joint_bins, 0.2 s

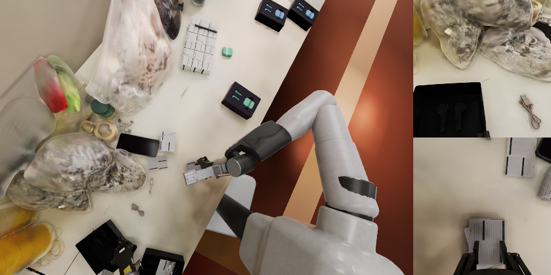R joints 4 68 -39 -132 83 53 -37, 287 -177 56, 32 20 -93, 54 -84 0, 30. L joints -16 48 38 -98 -44 36 -5, 487 180 44, 58 -40 -71, -57 -82 0, 2. Camera 409 -186 782, -15 -18 -97, -93 -31 20

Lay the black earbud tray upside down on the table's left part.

129 128 128 128 128 128 128 109 128 127 130 131 130 125 127 0
